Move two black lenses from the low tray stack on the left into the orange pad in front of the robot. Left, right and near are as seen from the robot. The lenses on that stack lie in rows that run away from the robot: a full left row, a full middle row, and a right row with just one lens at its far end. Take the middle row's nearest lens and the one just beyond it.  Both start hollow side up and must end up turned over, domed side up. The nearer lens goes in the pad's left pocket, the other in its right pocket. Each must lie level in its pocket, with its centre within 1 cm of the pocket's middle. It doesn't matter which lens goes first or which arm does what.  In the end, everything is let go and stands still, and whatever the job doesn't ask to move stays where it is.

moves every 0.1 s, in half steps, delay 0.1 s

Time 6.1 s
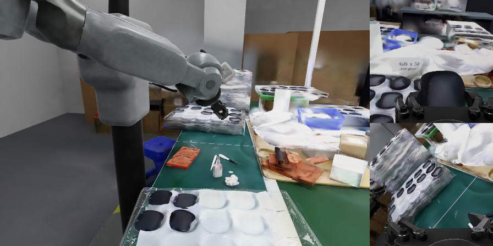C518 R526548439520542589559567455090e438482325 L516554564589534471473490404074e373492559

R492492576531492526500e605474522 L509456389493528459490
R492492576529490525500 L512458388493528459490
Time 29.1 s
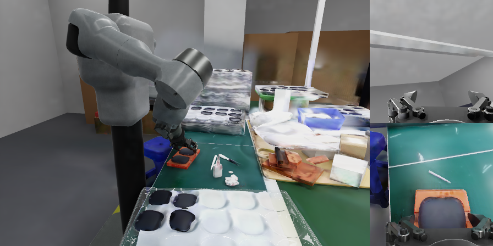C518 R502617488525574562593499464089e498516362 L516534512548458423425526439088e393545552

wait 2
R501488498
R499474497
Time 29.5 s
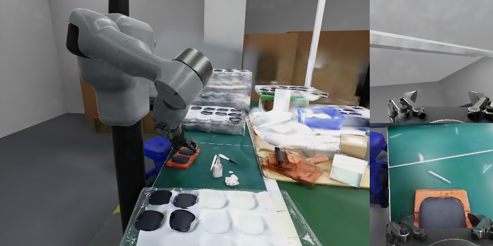C518 R502617488524575562593500464089e498515362 L516534512548458423425526439088e393545552

R498450482
R496432469
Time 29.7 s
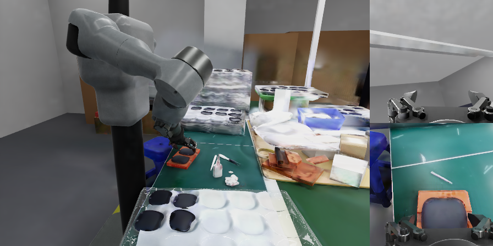C518 R501615487524575562593500464089e497514361 L516534512548458423425526439088e393545552

R488426443
R480430423
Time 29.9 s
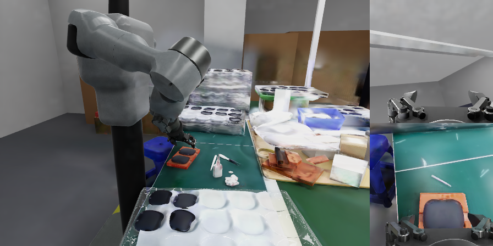C518 R499606483524574563594500465089e494507355 L516534512548458423425526439088e393545552

R476444407e411438403
R474452400e390438402
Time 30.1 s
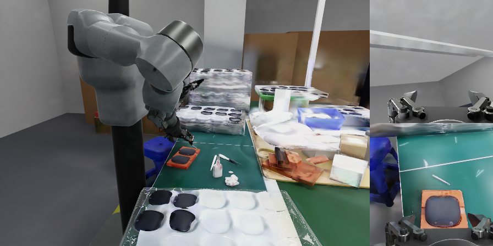C518 R495600475523574563594500466089e487501346 L516534512548458423425526439088e393545552

R479466410
R486474425
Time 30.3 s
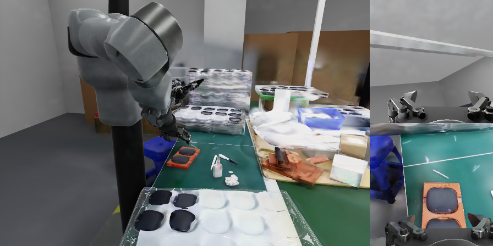C518 R492597466523574563594500466089e477496338 L516534512548458423425526439088e393545552

R495484449
R499488466
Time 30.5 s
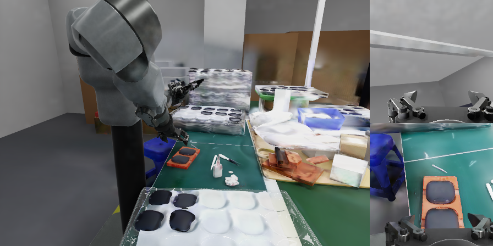C518 R491596462523575562594500465089e472493335 L516534512548458423425526439088e393545552

R502494484
R503496492
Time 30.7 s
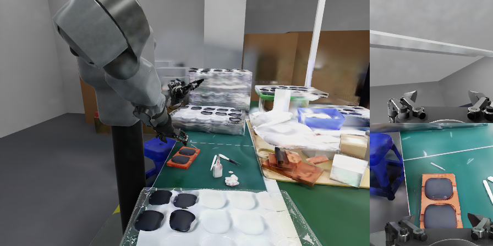C518 R491595459524575562593500464089e467492333 L516534512548458423425526439088e393545552

hold
hold
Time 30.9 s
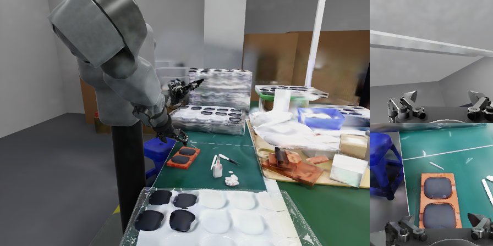C518 R491595458524575562593500464089e467491332 L516534512548458423425526439088e393545552

hold
hold
